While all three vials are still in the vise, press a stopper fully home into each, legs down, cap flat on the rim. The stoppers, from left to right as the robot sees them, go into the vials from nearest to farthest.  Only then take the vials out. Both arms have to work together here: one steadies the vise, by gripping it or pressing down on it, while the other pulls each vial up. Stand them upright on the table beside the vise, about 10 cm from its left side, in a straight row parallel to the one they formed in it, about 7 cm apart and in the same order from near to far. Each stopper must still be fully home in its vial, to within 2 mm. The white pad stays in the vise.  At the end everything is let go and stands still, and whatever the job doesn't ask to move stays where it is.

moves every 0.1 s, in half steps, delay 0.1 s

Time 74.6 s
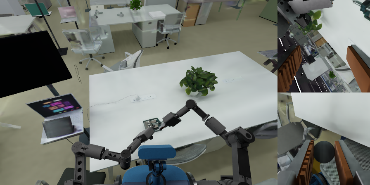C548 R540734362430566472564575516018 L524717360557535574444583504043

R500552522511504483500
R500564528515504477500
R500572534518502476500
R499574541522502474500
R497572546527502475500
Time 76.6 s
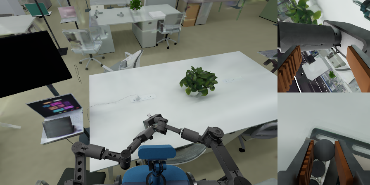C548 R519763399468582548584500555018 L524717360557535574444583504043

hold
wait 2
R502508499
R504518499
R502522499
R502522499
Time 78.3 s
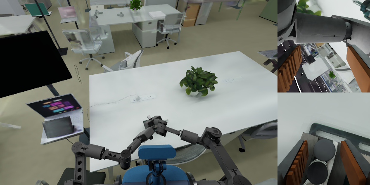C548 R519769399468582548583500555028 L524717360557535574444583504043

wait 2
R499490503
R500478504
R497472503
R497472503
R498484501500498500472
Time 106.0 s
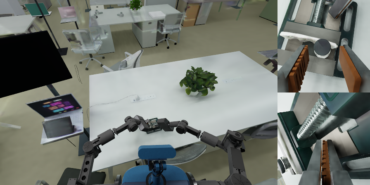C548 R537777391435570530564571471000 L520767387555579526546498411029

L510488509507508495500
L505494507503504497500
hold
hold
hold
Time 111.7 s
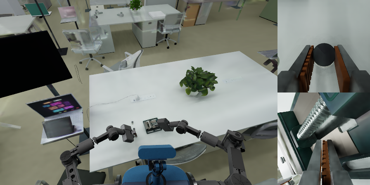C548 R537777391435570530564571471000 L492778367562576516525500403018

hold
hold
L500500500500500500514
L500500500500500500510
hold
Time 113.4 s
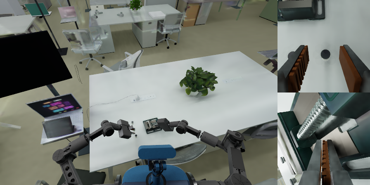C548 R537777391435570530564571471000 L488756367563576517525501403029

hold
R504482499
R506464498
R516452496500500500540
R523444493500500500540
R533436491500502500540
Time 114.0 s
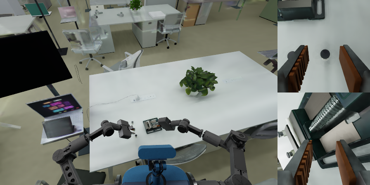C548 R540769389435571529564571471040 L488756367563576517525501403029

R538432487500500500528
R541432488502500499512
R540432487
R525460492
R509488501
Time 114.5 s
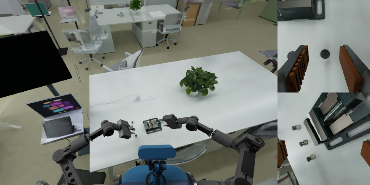C548 R549753386436570530564571471068 L488756367563576517525501403029

hold
hold
hold
hold
hold
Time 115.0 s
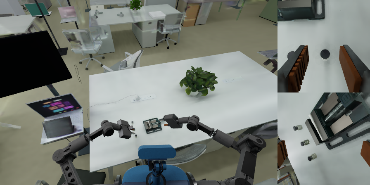C548 R549753386436571530564571471068 L488756367563576517525501403029

hold
hold
hold
hold
hold
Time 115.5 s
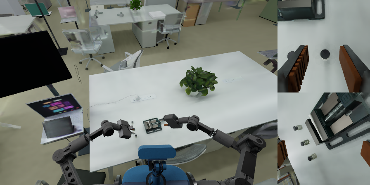C548 R549753386436571530564571471068 L488756367563576517525501403029

hold
hold
hold
hold
hold
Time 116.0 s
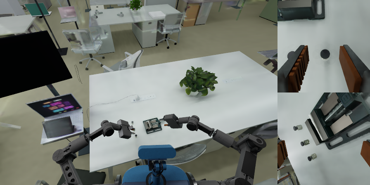C548 R549753386436571530564571471068 L488756367563576517525501403029

done
